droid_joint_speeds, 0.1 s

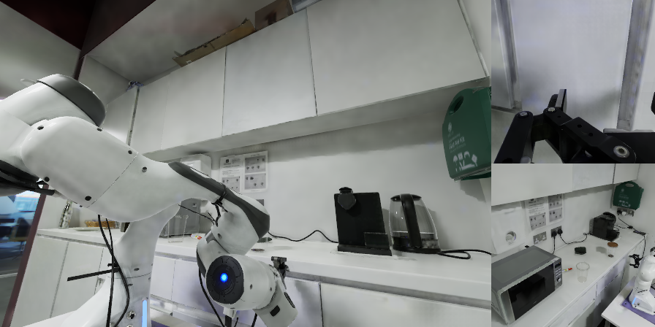R joints 12 -69 -111 -155 24 161 -40, 257 -360 334, 96 3 -29, 29 0 96, 88. Camera -365 -583 530, 83 49 26, 50 -86 2

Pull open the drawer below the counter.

[0.00, 0.00, 0.00, 0.00, 0.00, 0.00, 0.00, 0.00]
